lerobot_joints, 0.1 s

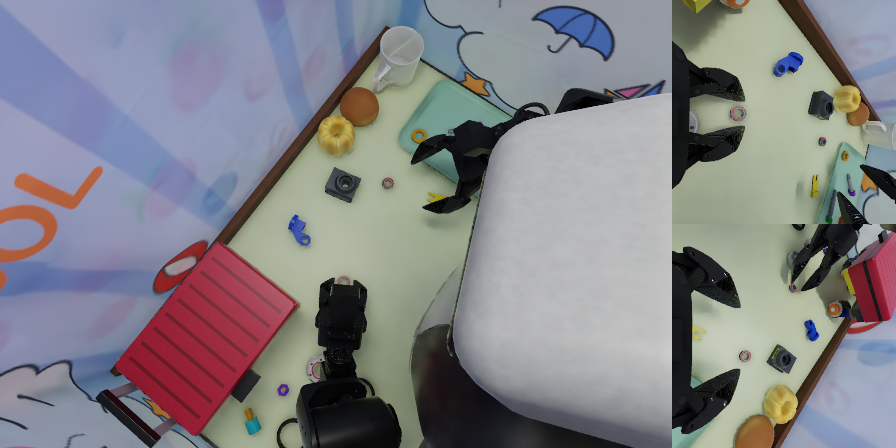R joints 59 -22 -15 -150 9 34 46, 204 -207 98, 44 48 -76, 73 -68 0, 92. L joints 26 37 -31 -140 -5 53 -21, 213 37 33, 32 -56 -76, -87 -49 0, 39. Camera 200 85 871, 12 -17 -98, -82 -58 0
{"right_j1.pos": 58.8, "right_j2.pos": -21.8, "right_j3.pos": -15.1, "right_j4.pos": -149.6, "right_j5.pos": 8.9, "right_j6.pos": 34.4, "right_j7.pos": 46.1, "right_grip.pos": 100, "left_j1.pos": 26.3, "left_j2.pos": 37.3, "left_j3.pos": -31.3, "left_j4.pos": -140.5, "left_j5.pos": -5.3, "left_j6.pos": 53.3, "left_j7.pos": -20.7, "left_grip.pos": 42}

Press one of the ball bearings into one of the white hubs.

{"right_j1.pos": 58.8, "right_j2.pos": -21.8, "right_j3.pos": -15.1, "right_j4.pos": -149.6, "right_j5.pos": 8.9, "right_j6.pos": 34.4, "right_j7.pos": 46.1, "right_grip.pos": 100, "left_j1.pos": 26.3, "left_j2.pos": 37.1, "left_j3.pos": -31.4, "left_j4.pos": -139.2, "left_j5.pos": -5.3, "left_j6.pos": 52.0, "left_j7.pos": -20.5, "left_grip.pos": 41}
